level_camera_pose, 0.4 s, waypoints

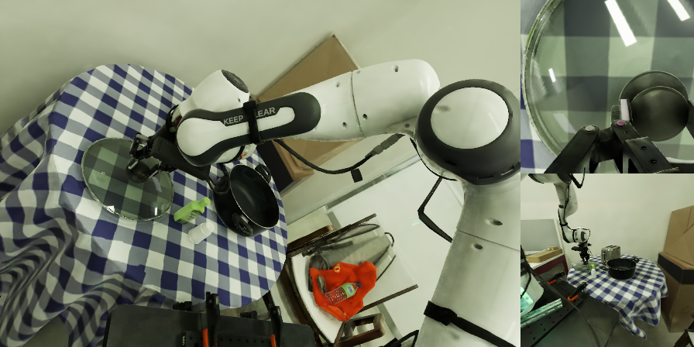R 151 552 557, 0 100 -2, -98 -1 -19, 48. Camera 612, 49 46 74, 68 -73 0
R538638389500600498402499481048

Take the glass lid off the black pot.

R536639391500600500402500481008
